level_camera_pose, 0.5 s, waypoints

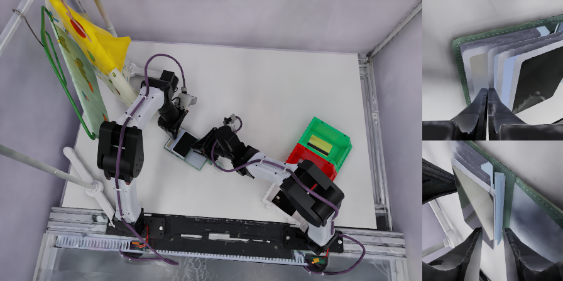R -57 934 251, -68 60 43, 50 80 -32, 19. L -134 938 298, 26 95 -19, 79 -32 -52, 0. Camera 966, 0 96 28, 100 0 0
R486734313432560543550580468019 L466734324526595481579468448000

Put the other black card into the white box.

R484735314433559544550580468018 L466737324525595482580469448000
